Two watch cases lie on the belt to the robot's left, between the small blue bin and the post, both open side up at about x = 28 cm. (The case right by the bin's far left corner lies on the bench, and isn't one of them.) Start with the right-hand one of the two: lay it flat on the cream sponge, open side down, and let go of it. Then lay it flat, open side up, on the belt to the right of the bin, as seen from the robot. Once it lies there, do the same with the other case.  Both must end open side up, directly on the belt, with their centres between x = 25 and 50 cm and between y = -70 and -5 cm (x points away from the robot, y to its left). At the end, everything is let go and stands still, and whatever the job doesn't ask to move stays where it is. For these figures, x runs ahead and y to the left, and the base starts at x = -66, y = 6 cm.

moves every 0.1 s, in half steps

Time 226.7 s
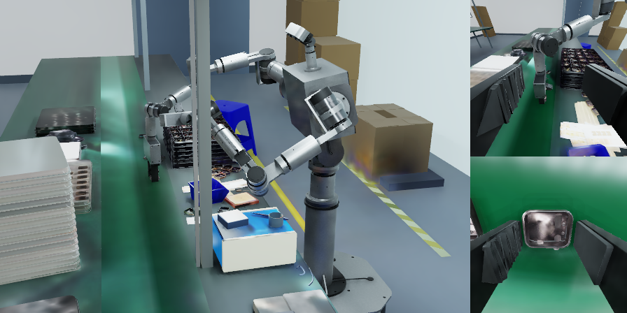C519 R418726823499600501534501406057e466631870 L448645772466525591594500535063e523663668 E500555

R500502500500500500505
hold
hold
hold
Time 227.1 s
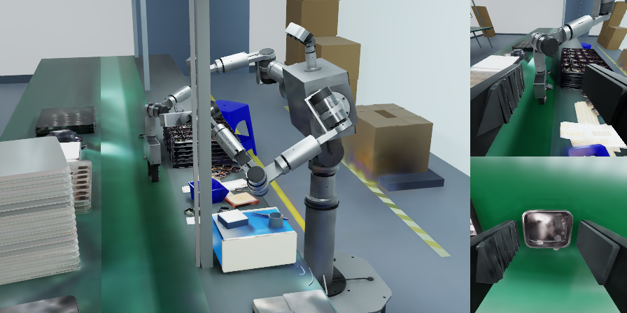C519 R418727823499600501534501406060e466630870 L448645772466525591594500535063e523663668 E500555

hold
R500488500
R500476500
R500450500
R498428500
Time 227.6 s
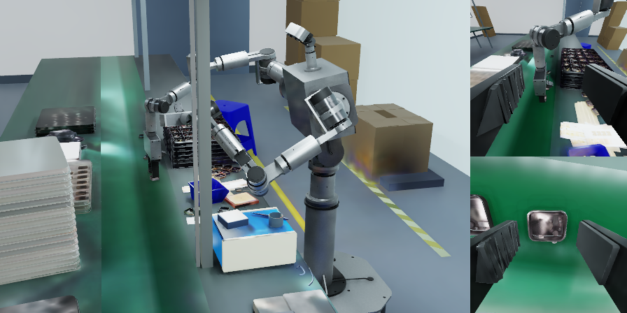C519 R418719823500600502534501406060e465627872 L448645772466525591594500535063e523663668 E500555

R496420499
R498420500
R498442500
R498464500
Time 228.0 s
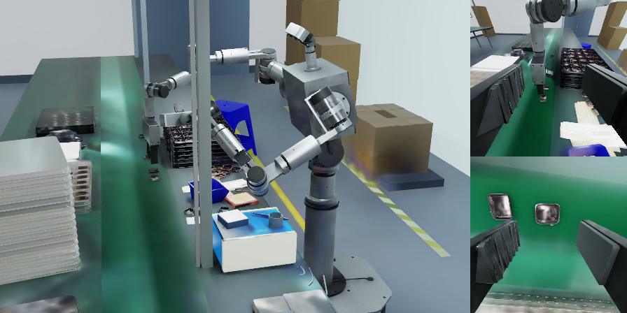C519 R418705822499600501534501406060e464619875 L448645772466525591594500535063e523663668 E500555

R498484500
R498496500
hold
hold
